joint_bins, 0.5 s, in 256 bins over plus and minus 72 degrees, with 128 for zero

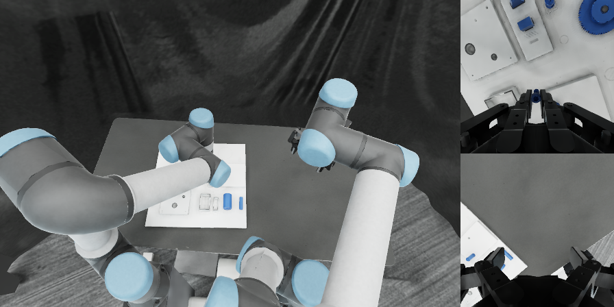R joints -204 -117 116 -90 -89 17, 332 -250 311, 1 1 -100, -66 -75 -1, 85. L joints -218 -84 124 -121 -94 -106, 391 91 87, -16 5 -99, 91 -37 -17, 11. Camera -114 -31 1032, 54 2 -84, 4 -100 0

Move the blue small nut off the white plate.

128 128 128 128 128 128 255 133 129 135 126 127 115 0
